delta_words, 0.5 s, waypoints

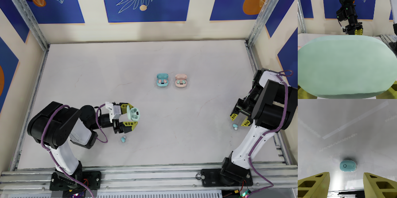R 388 925 421, -28 90 -33, 83 5 -55, 38. L -72 827 404, 98 1 18, 18 -1 -98, 58. Camera 959, -1 86 51, 100 2 0

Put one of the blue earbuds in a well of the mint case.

R left 1 down 5 near 2 tipaway 0 close 1 L right 0 tipaway 0 close 9
